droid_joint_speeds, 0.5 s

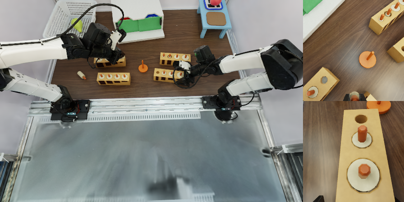R joints 37 70 15 4 -34 -31, 149 -178 33, 8 75 -66, 99 -15 -5, 71. L joints -58 72 50 -24 -8 -9, 210 111 164, 48 -52 -71, -72 -69 2, 9. Camera -291 -23 746, 39 -1 -92, -3 -100 0

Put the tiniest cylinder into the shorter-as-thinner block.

[0.00, -0.23, 0.23, -0.43, 0.00, 0.01, 0.19, 0.03, 0.24, -0.03, 0.17, -0.38, -0.39, 1.00]
